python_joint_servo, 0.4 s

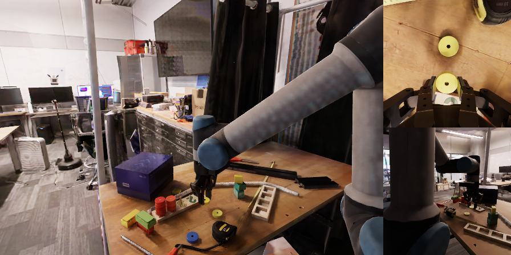R joints -341 -97 -121 -52 90 193, 479 20 47, -1 0 -100, -9 100 0, 33. Camera 48 473 471, 71 -66 -24, -68 -73 -3
arm.servo_j([-5.960, -1.699, -2.107, -0.914, 1.572, 3.371])
arm.gripper.move(0.033)

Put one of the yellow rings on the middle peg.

arm.servo_j([-5.935, -1.674, -1.989, -1.052, 1.569, 2.972])
arm.gripper.move(0.000)
